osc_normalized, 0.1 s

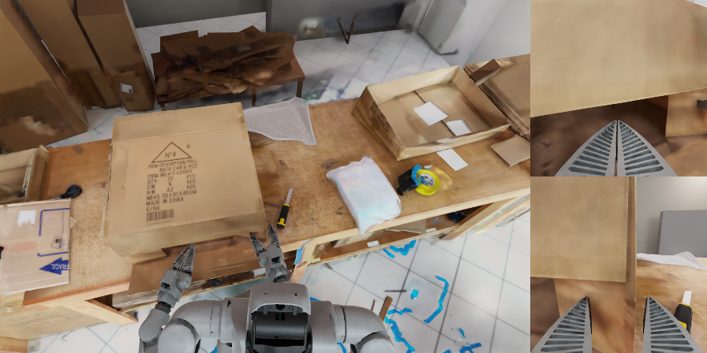R 409 57 101, 92 34 -21, 35 -94 0, 78. L 318 334 112, 96 -23 -15, -23 -97 0, 0. Camera -106 42 1309, 55 0 -84, 3 -100 2

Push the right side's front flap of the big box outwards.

[0.016, 0.004, -0.001, 0.000, 0.000, 0.000, -0.30, 0.021, 0.008, 0.005, 0.000, 0.000, 0.000, 1.00]
